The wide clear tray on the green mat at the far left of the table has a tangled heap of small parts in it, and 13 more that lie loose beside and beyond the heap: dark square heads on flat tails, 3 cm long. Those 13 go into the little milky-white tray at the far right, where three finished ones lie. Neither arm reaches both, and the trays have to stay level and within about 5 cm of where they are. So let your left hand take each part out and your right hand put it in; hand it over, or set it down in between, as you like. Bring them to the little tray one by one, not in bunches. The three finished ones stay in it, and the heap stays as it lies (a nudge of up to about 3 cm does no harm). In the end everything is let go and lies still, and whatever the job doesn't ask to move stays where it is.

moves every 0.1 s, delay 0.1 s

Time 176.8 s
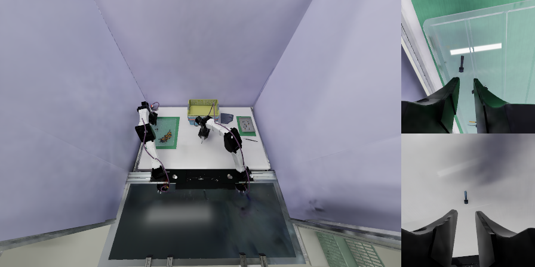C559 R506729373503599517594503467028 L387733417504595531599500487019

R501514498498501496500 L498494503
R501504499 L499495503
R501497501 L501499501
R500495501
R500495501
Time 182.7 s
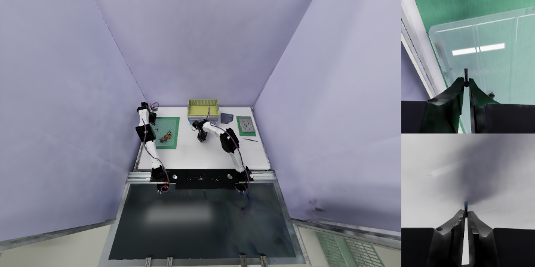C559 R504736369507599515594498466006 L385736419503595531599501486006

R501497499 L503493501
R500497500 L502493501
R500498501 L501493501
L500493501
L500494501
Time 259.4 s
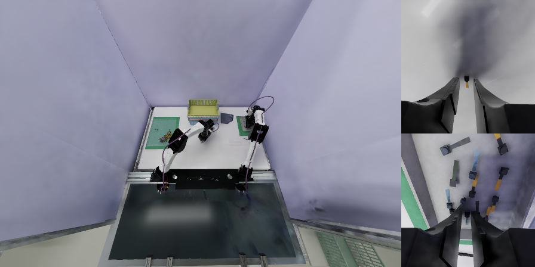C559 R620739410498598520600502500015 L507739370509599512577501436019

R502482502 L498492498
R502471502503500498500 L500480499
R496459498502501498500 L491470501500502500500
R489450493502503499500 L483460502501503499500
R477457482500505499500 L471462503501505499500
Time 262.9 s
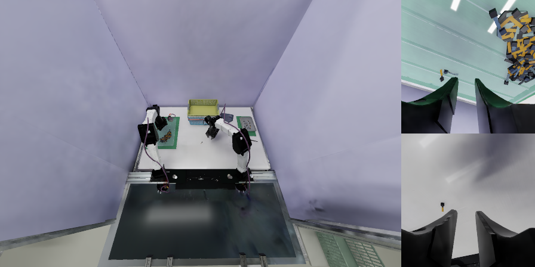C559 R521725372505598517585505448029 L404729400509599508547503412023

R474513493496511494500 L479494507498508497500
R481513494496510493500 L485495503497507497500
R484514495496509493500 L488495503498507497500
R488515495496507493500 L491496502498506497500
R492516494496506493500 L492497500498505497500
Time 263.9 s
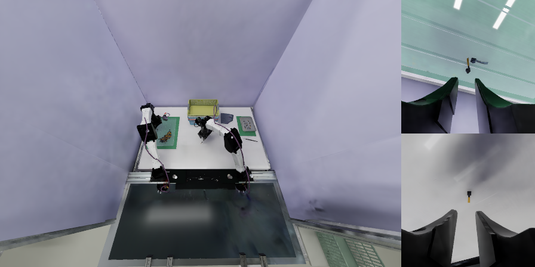C559 R506727371506599514578504437029 L392732406510599506539501408023

R500519496497502493500 L499499500500502497500
R500521496498502493500 L499501499499502497500
R501519496498502494500
R501516497498501494500 L501497499
R503516497498501494500 L502494498
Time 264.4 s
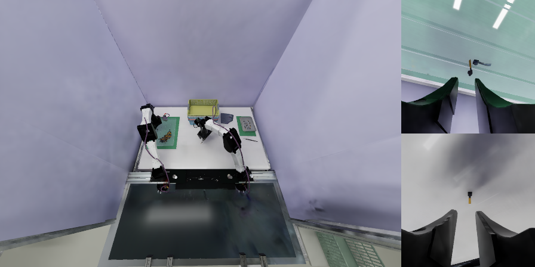C559 R505729371507599514577503436029 L391734407511599505538500408023

R504516496498501493500 L502492498
R504516496498501493500 L502492498
R504516496498501493500 L502492498
R503514497498501494500 L502492499
R503508498498501496500 L501493499
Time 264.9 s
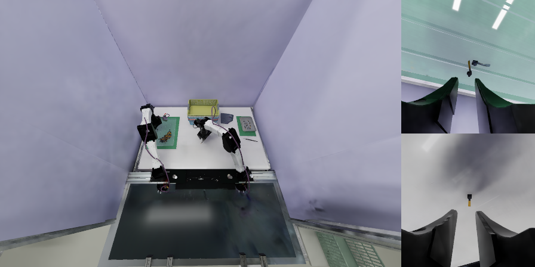C559 R505732371509599513577501436029 L391734407512599504537500407023

R502501499 L501496499
R501495500 L501499498
R500495501
R501497500
R501498499
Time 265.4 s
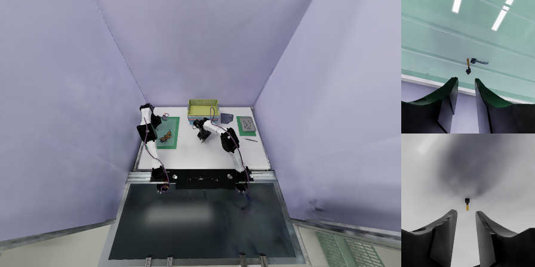C559 R505734370512599512576498435029 L391732406513599504537499407023

hold
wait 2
R502504502 L498505498
R504509504 L497510497
R505513505 L496513496
R505513505 L495505500503500501500
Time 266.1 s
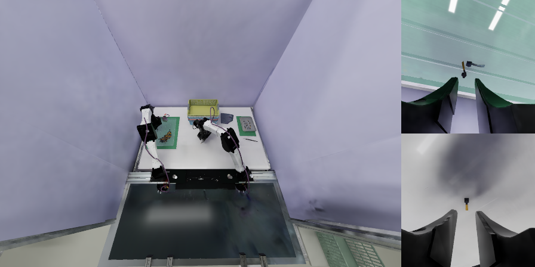C559 R505734370513599512576498435029 L391736404514599501537495407023

R505514503 L496499505505500502500
R503515503 L498499506505500502500
R504515502 L499498505504500502500
R503515502 L499498504504500502500
R504516501 L499499504503500501500
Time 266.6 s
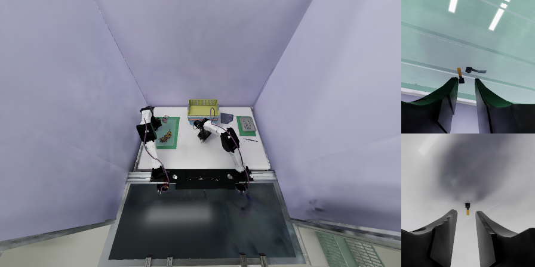C559 R506736371512599512576499435029 L390739404514599502537497407023

R504518500 L500502503
R504519500 L500503503
R503516500 L500503503
R503514501 L500503503
R504513500 L500503503
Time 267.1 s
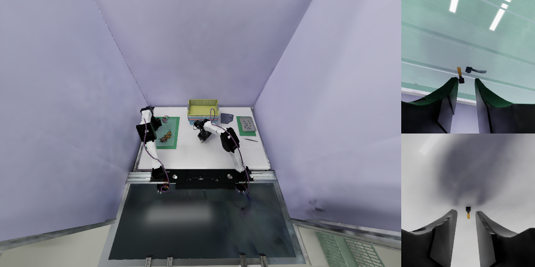C559 R506737371511599513576500435029 L390739404514599502537497407023

R504513499 L500503503
R504513499 L499503503
R505513499 L500503503
R504512499 L500503503
R503508500 L499503503
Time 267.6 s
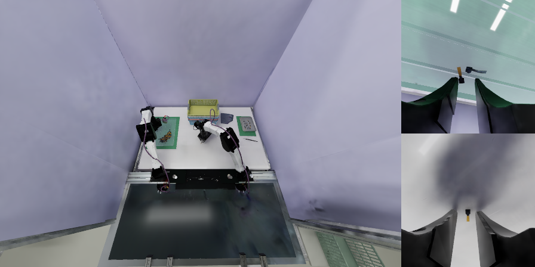C559 R506739371512599512576499435029 L390739404514599503537498407023

R500503500 L499503502
L499503502
L499503502
L499503502
L499503502
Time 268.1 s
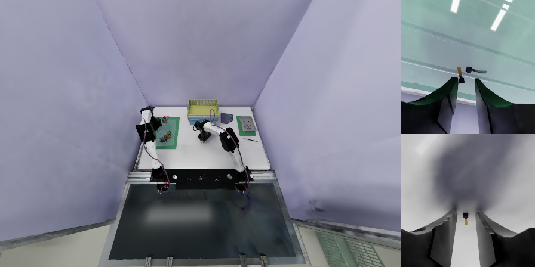C559 R507740371512599512577498436029 L390739404513599504537498407023

R500501500500500500476 L500503502501500501483
R500501500500500500476 L499503502501500501483
R502501499500500499483 L499503502501500500488
R502501499 L499503502
R502501499 L500503502
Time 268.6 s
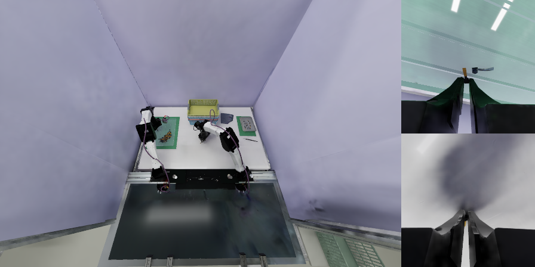C559 R506740371512599512577499436007 L390739404513599504538499407006

R502501499 L500502502
R502495499 L500496501500500500506
R502489499 L500490501
R502484500 L501485498
R502479501 L502480495497500499500
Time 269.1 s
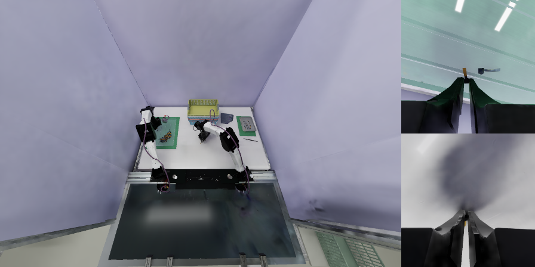C559 R506740371512599512577499436006 L389739406512599507538502407006

R502479501 L502482494496500499500
R500479503 L503487490495500499500
R497480505 L504493486494500498500
R496481505503500502500 L505496485493500498500
R496484505503500502500 L504496485493500498500
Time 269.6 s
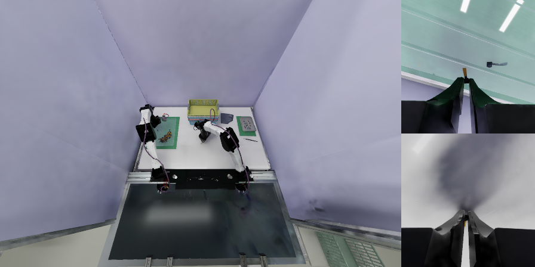C559 R507739370513599510577496436006 L389735409511599511538506408006

R498489503 L505496485493500498500
R499491501 L504496487494500498500
R498492502 L503496490495500499500
R498493502 L502497493497500499500
R498493502 L501498495
